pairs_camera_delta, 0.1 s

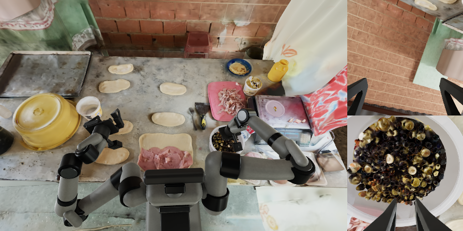R 288 122 1056, -2 46 89, -96 24 -15, 22. L -265 -3 765, -4 -63 78, -93 30 19, 89. Camera 1102, 1 -51 -86

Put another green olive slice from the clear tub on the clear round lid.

R: position x=-3 y=+14 z=+7 rotation rx=-0.5 ry=-1.1 rz=-1.0 grip=+1
